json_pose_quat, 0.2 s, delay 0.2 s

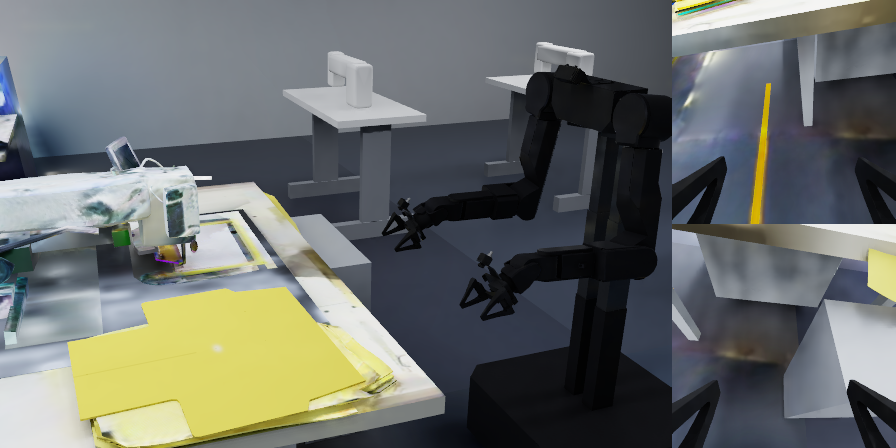R 603 -265 -17, 84 -9 -53, -1 -99 15, 99. L 617 265 -3, 86 7 -51, -1 -99 -15, 99. Base. Camera 1483 1672 811, -32 -88 -34, -94 34 0
{"right": {"position": [0.603, -0.265, -0.017], "rotation": [0.068, 0.874, 0.033, 0.479], "gripper": 0.099}, "left": {"position": [0.617, 0.265, -0.003], "rotation": [0.063, -0.868, 0.040, -0.490], "gripper": 0.099}, "base": [0.000, 0.000, 0.000]}

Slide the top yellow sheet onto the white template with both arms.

{"right": {"position": [0.606, -0.255, -0.013], "rotation": [0.091, 0.864, 0.066, 0.491], "gripper": 0.047}, "left": {"position": [0.615, 0.271, 0.001], "rotation": [0.071, -0.856, 0.068, -0.508], "gripper": 0.074}}
